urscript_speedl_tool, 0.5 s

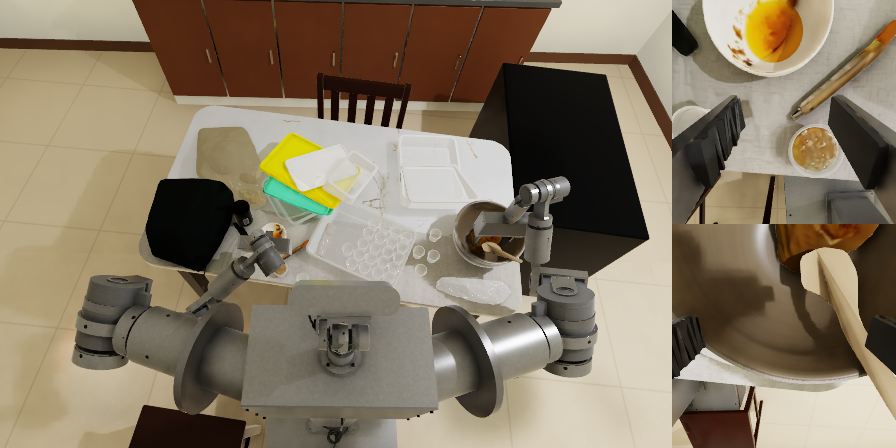R 558 1211 607, 0 100 0, 100 0 -1, 96. L -199 1288 605, 2 95 32, 100 1 -7, 53. Camera 1382, 2 87 48, 100 -2 0

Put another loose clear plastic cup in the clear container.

speedl(in_tool([0.000, 0.000, 0.000, 0.00, 0.00, 0.00]), a=5) # right
rq_move(0) # right
speedl(in_tool([-0.029, -0.158, -0.002, 0.18, 0.01, -0.57]), a=5) # left
rq_move(111) # left
